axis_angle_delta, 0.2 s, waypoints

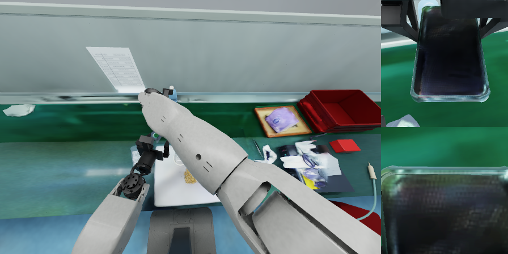R 680 50 127, 39 -10 -92, -24 -97 0, 81. L 546 85 134, 93 -23 -29, -24 -97 0, 89. Base. Camera 344 -36 609, 47 -5 -88, -4 -100 4

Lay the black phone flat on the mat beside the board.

right position: 0.1 -0.3 -0.1; rotation: -0.27 -0.01 -0.96 0.3; gripper: 6.5
left position: 0.0 -0.1 0.0; rotation: 0.43 -0.61 -0.67 0.1
